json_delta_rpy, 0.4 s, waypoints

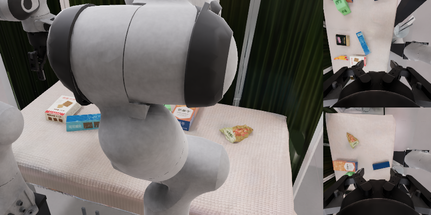R 333 -254 311, 1 -1 -100, -100 -2 -1, 85. L 327 256 313, 0 -2 -100, -100 -4 0, 85. Camera -447 -364 777, 80 23 -55, 27 -96 0

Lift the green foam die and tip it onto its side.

{"right": {"position": {"x": 35.5, "y": 24.9, "z": -12.3}}}
